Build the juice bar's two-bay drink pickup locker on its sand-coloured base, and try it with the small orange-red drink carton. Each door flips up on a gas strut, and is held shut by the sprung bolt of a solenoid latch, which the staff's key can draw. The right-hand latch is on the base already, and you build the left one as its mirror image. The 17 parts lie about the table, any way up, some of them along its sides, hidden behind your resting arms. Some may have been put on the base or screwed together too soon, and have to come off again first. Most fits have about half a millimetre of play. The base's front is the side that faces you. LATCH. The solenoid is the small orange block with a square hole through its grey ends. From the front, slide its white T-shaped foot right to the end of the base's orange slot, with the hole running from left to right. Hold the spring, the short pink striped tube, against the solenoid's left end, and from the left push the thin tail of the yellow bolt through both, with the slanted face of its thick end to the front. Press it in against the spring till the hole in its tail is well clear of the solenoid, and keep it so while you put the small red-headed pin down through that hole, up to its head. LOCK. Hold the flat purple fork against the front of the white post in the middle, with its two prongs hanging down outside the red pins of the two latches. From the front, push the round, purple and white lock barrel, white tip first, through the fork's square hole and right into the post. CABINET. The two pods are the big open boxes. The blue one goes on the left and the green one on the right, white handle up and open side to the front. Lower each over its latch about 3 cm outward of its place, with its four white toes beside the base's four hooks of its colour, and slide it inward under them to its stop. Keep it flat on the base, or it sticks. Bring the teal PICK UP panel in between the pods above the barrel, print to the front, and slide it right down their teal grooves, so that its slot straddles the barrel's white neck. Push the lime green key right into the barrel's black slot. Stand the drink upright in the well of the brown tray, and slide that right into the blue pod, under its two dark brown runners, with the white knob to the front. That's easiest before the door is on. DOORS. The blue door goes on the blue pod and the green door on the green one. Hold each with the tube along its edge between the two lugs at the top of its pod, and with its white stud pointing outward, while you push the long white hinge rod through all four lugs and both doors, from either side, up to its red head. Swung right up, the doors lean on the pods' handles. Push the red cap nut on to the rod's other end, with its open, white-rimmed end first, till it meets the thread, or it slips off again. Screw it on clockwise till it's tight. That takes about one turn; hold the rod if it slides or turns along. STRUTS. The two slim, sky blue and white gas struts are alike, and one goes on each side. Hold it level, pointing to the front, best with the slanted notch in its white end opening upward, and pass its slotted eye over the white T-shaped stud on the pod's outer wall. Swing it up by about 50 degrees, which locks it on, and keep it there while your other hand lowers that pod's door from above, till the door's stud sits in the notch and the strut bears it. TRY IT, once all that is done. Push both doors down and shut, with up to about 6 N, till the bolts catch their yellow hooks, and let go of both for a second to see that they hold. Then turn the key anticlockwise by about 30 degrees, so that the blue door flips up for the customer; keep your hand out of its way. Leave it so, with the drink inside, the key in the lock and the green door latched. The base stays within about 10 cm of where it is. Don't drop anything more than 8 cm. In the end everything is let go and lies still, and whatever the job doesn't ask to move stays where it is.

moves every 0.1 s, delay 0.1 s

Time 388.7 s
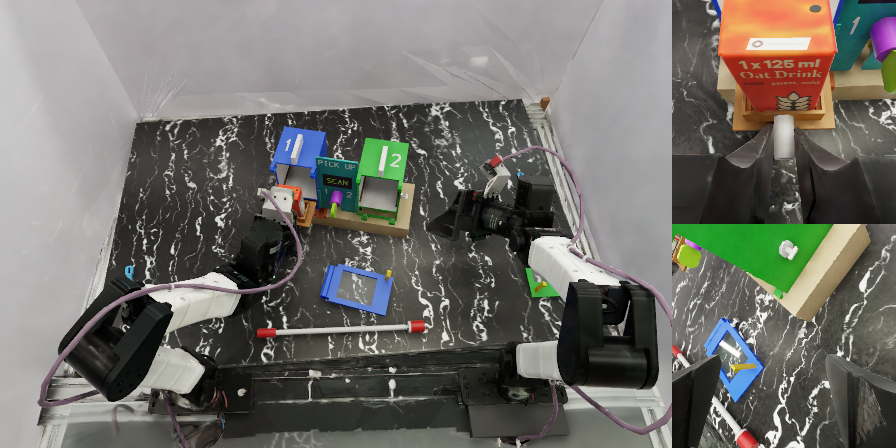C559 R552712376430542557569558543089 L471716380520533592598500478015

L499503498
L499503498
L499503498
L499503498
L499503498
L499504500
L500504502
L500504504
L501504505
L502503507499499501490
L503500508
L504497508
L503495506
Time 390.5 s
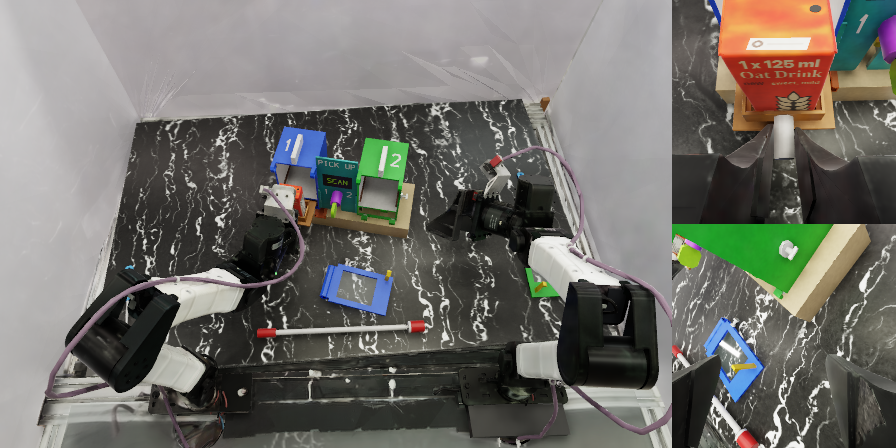C559 R552712376430542557569558543089 L472718382520535592598500479015

hold
hold
hold
hold
L499499501
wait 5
L501499502
L501499503
L502499504
L501501505
L502501504
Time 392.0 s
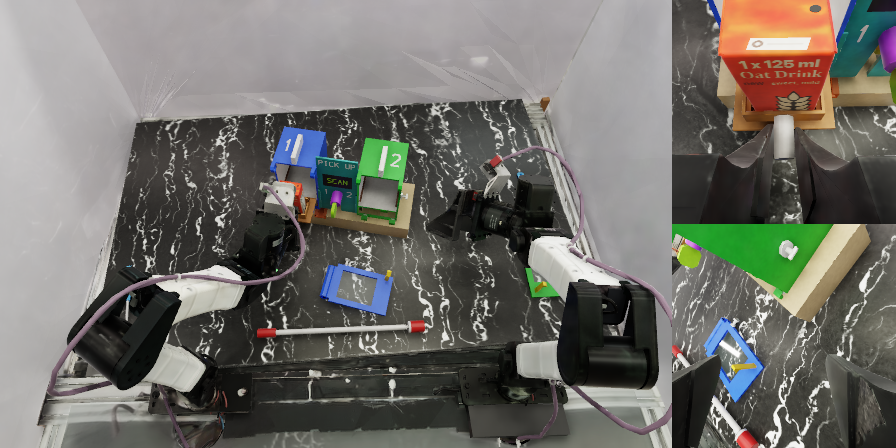C559 R552712376430542557569558543089 L472717383519535592598500480015

L502501505
L502500505
L502500505
L501500503
hold
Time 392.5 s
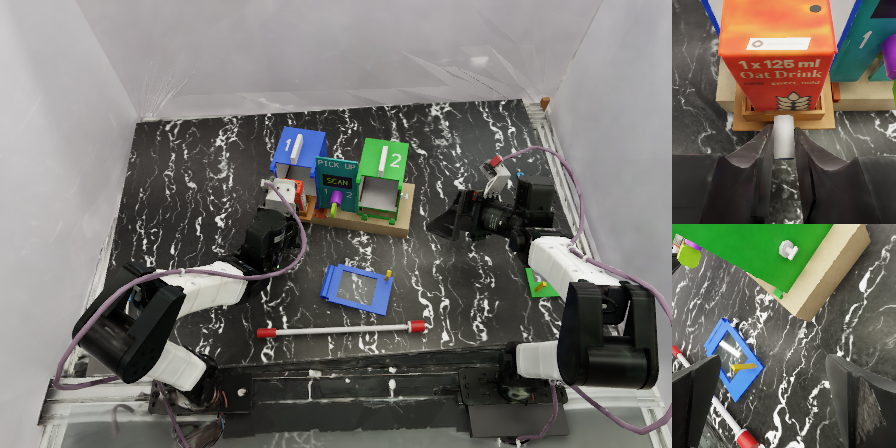C559 R552712376430542557569558543089 L472718385519535592598500480015

hold
hold
L502500505501500500490
L502501509
L503501514
L504501516
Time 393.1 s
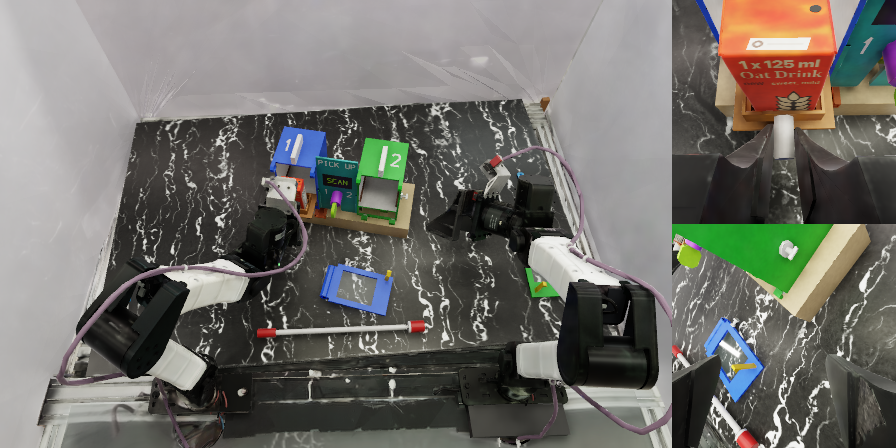C559 R552712376430542557569558543089 L472718387519534592598500480015

L504500517
L504500517
L504500516
L503500514
L503500511
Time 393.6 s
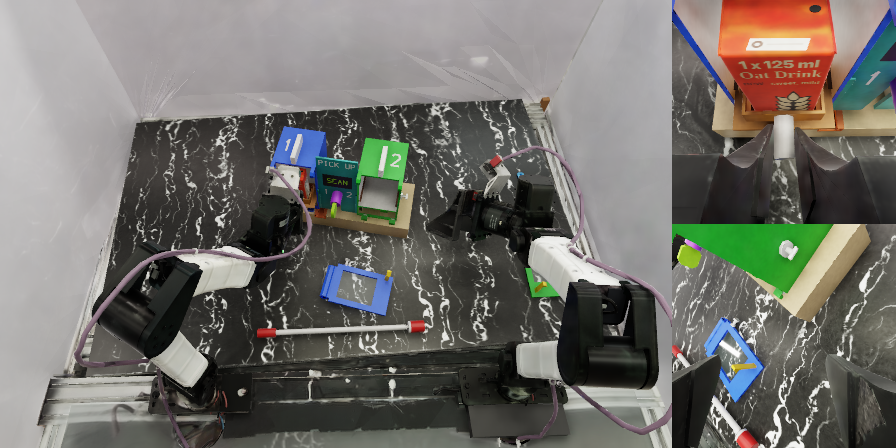C559 R552712376430542557569558543089 L474718394519534592598500480015

L502500507
L502500506
L502501506
L502500508
L502500509
